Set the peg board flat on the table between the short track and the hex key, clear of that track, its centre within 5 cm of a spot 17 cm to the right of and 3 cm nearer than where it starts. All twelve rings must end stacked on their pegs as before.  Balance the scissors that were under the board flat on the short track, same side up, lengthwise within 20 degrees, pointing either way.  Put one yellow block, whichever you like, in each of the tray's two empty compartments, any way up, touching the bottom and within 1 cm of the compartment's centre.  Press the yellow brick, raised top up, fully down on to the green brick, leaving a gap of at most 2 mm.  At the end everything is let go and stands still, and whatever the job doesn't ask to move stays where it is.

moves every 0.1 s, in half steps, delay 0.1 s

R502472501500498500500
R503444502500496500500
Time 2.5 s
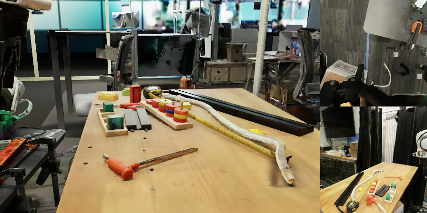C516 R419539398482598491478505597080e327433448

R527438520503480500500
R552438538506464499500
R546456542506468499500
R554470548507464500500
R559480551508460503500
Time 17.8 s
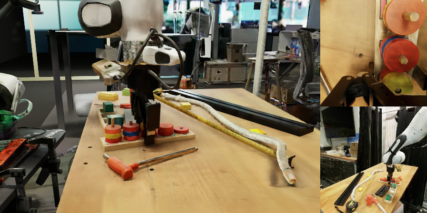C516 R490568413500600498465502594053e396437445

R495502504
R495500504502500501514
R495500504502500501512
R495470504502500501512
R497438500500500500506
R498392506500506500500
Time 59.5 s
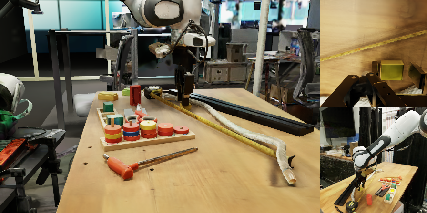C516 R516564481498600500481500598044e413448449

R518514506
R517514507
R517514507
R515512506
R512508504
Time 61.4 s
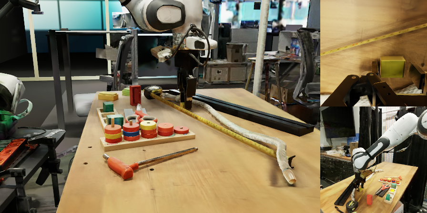C516 R519566482500600500481500598044e415450449

hold
hold
R500498500500500500460
R500498500500500500460
R500498500500500500460
R500498500500500500467
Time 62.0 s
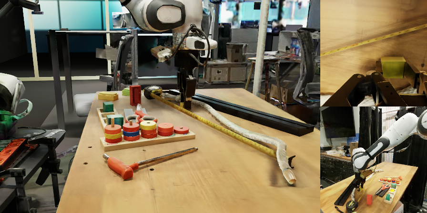C516 R519566482500600500481500598033e415450449

R498498499500500500467
R500498500500500500467
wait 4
R498472499
R498442499
R482406491501498498490
R462382484503496500490
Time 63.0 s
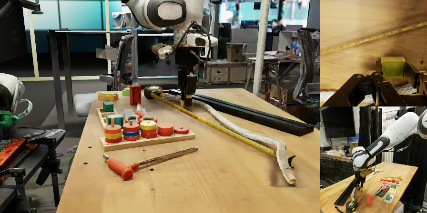C516 R519563482500600499482501598033e413449449

R435398474504494501490
R412426465504492501490
R396458459506492502490
R387484454506492502490
R384496455506494502490
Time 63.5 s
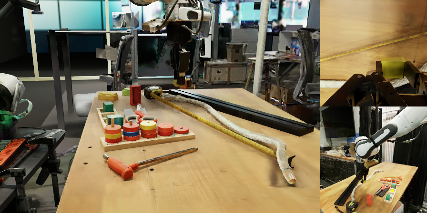C516 R509546475499600498479502598033e400439449

R387500454506494499490
R390502457505494496490
R390502457506492495490
R393502456505494494490
R393502453505494494490
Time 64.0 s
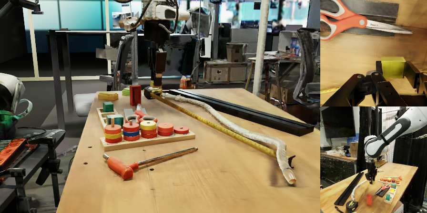C516 R494546468497600498477501597033e387432448

R394502452505494494490
R395502450505494494490
R401508449503494492490
R410512454503494492490
R421516459503496492490
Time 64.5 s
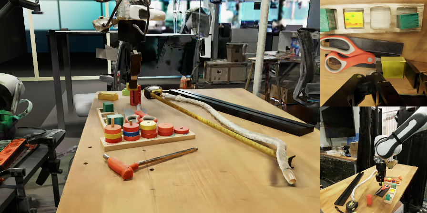C516 R476547459497600498474501596033e371428449

R433516466503496492490
R447512474503496492490
R461516479503498492490
R472520484503498492490
R478522486505498494490
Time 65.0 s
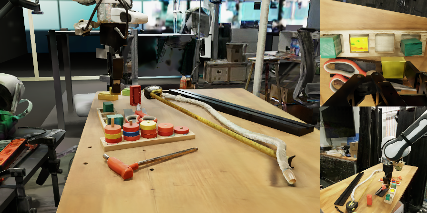C516 R467548455497600498472501596033e363427450

R481524489505498494490
R484522488505498494490
R487522488505498494490
R487520488505498494490
R488516489505498494490
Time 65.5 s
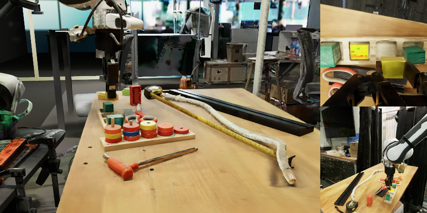C516 R465552453497600499472500596033e362427450

R492512491502498494490
R495508494502500494490
R495506494502500494490
R496506495502500494490
R496506495502500494490
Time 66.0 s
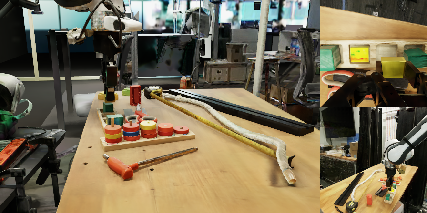C516 R464553453498600499471500596033e362427450

R495504494
R495502496
hold
hold
R500498503
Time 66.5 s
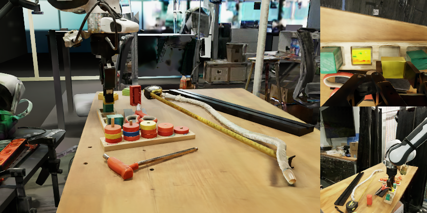C516 R463554452500600500472500596033e361427450

hold
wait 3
R502518501
R500532500
R500542500
R502542501
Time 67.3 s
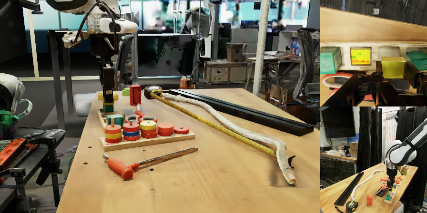C516 R463555452501600500471501596033e361427450

R503540502
R504534501
R504532501
R506528499
R506528499
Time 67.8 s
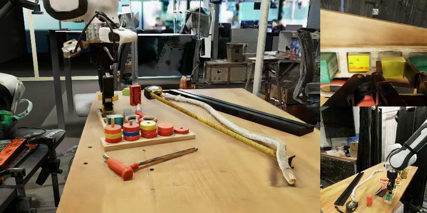C516 R462560452500600500471500596033e365427450

R506528499
R506526499
R506522499
R506516499
R506512499
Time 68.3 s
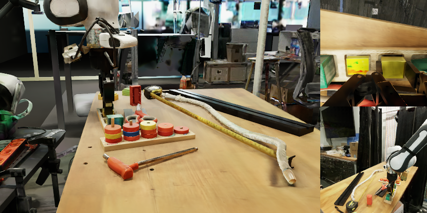C516 R463563452500600501472500596033e367427449

R506510499
R506510499
R504510498
R504506498
R504502498
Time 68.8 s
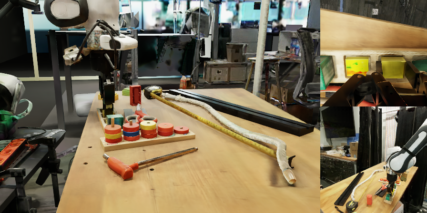C516 R463564452500600500471500596033e368427449

R506500499
R506500499
R504500501
hold
hold
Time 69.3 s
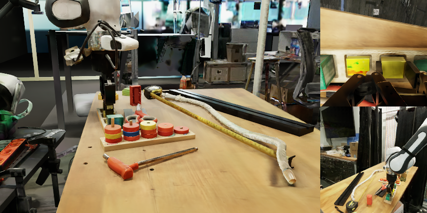C516 R463564452500600500471500596033e369428449

hold
hold
hold
R498500499500500500514
R498500499500500500511
R498500499500500500511
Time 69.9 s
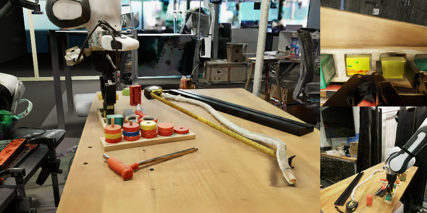C516 R463565452500600500471500596036e369428449

R498498499500500500505
hold
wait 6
R498468499
R498438499
R491412528500512500506
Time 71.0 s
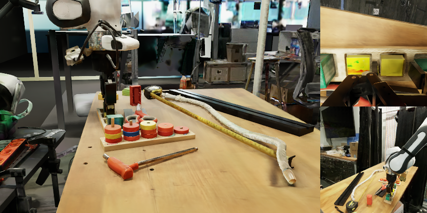C516 R464564452500600500471500596044e368428449

R485396558502526501506
R476418589503532500500
R474444610503532500500
R470470615503532500500
R474488583503524502500
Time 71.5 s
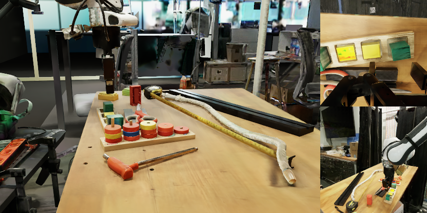C516 R463549464501600498488502599051e358427452

R475496581505524504500
R476498584505526504500
R475498598505528504500
R480498582505522504500
R479498586505522504500
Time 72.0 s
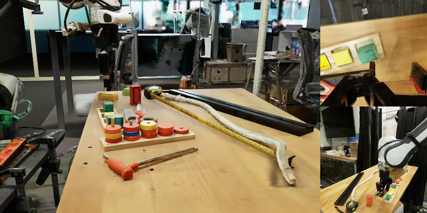C516 R460549476502600498502502600051e356427454

R479500589505526504500
R477502602505528504500
R480502585506522505500
R482504586506522505500
R482504581505522506500
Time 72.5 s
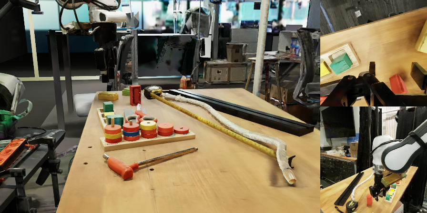C516 R458548490503600497516502599051e355427456

R484506583505522506500
R482506579505518506500
R484506565505514506500
R487506555505512506500
R487506548505512506500
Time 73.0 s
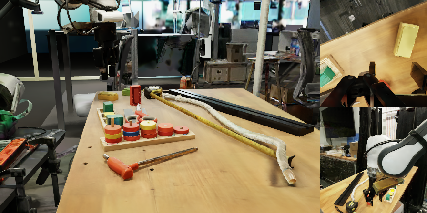C516 R456548501503600498528501596051e357428457

R488506543504510505500
R488506541502508507500
R489506539502506507500
R488506536502506507500
R488506536501506506500
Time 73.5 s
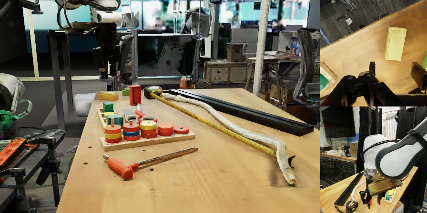C516 R455548506502600499533500594051e359428458

R489504529501504506500
R488504523
R490504517
R491504513
R491504513
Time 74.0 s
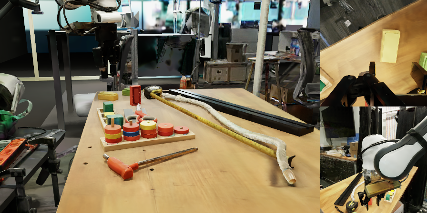C516 R455548508502600500536499593051e360428458

R491504513
R493504512
R496504509
R498502506
hold
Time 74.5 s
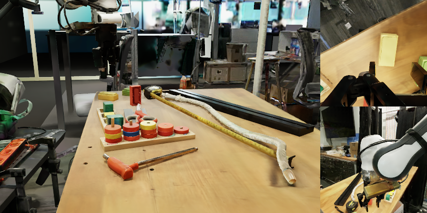C516 R454549510500600500536500593051e361428458

hold
hold
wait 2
R498526499500504500500
R498546499500508500500
R497552500501510498500
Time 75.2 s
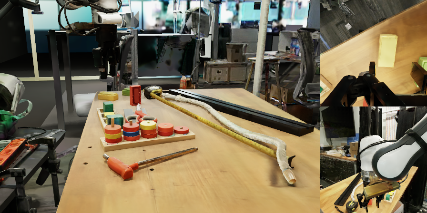C516 R454550510499600499536501593051e362428458

R502558501502508497500
R503556500
R502550497
R504544495
R504536495
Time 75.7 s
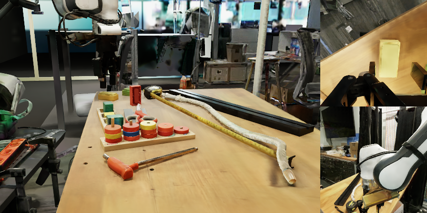C516 R453558510498600499540501592051e369428458

R504528495
R505524494
R505524494
R503526492
R503528492
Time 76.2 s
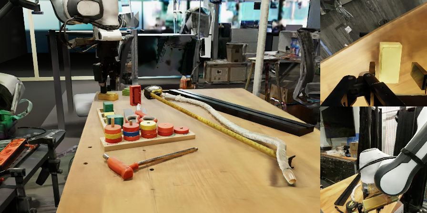C516 R453562511498600499540501592051e373429457

R503522492
R503516492
R503510492
R503508492
R503506492
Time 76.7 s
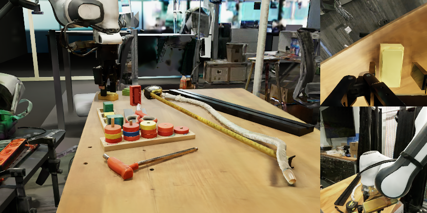C516 R453564511499600500540501592051e375429457

R500506493
R499504494
hold
hold
hold
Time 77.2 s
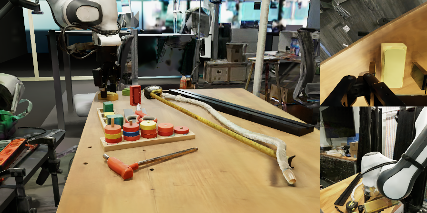C516 R454566510500600500540500591051e375429457

R501496498
R501496498
R501496498
R501496498
R501496498
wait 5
R498500499499500502460
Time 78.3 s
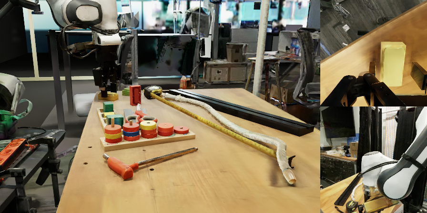C516 R454565510501600500540499592050e374429457

R498500499499500502460
R498500499499500502460
R498500499499500502463
R498502499499500502469
R498502499499500502469
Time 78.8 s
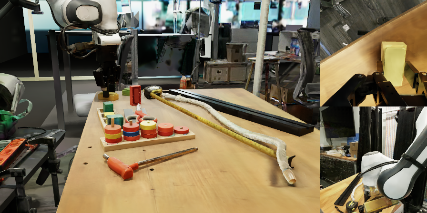C516 R454565510501600500540500592031e374429457

R498502499499500502469
hold
hold
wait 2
R499474502
R500446503
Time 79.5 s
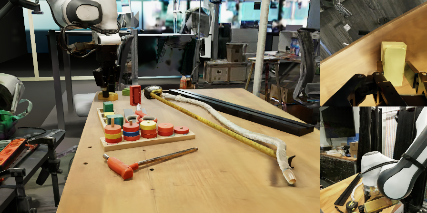C516 R454565510500600499540501592031e374429457

R529424521506500495490
R557408544513498489490
R572428558514498488490
R571454559514498491490
R562480553512498494490
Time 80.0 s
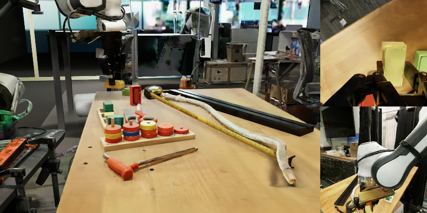C516 R460554513505600501540497592031e371429458

R556498549510498497490
R549506541510498497490
R544510538510500497490
R541510535510500497490
R541510532508502496490
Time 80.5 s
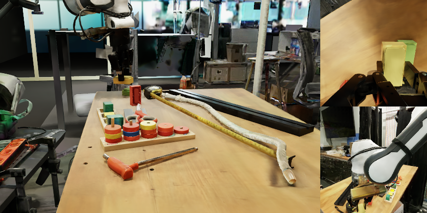C516 R467552518506600504538494592031e376430457

R539508531508502496490
R537508530509502494490
R535508530509500494490
R535508530509500494490
R529506529508500496490
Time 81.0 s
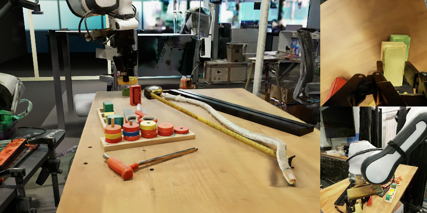C516 R471553521508600505538493592031e381431457

R524506525508502496490
R521504523507502498490
R517504520507502498490
R516502519507502498490
R516502519507500498490
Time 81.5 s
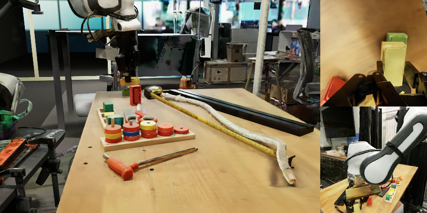C516 R472553522508600506538492592031e383431457

R513502517505500496490
R508502513
R503502510
hold
hold
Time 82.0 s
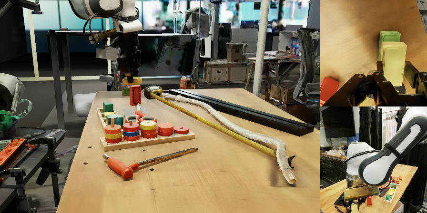C516 R474554524509599508538489592031e385432457

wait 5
R490504500
R483510503
R475516504
R469520505
R474528501
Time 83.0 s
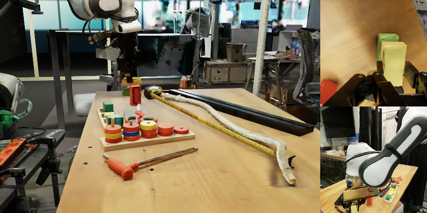C516 R473555525509599508538489592031e385432457

R482532497
R489530494
R495526494
R496520495
R498512496
